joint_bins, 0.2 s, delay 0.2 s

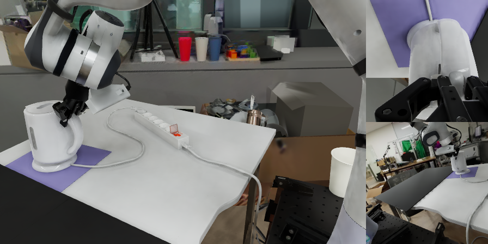R joints 10 40 -18 -101 63 166 -57, 754 -124 172, 54 0 -84, 3 100 2, 18. Camera 116 439 529, 39 -82 -42, -90 -43 0

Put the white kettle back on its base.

128 132 127 133 125 126 133 0
